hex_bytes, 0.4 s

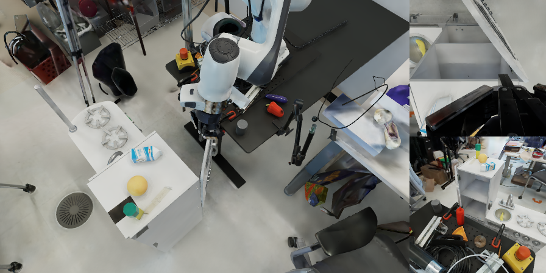R -7 760 382, -14 98 -13, 68 0 -73, 0. Camera 1535, 0 89 45, 100 0 0

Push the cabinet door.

A4385FB5A878822A81FF1
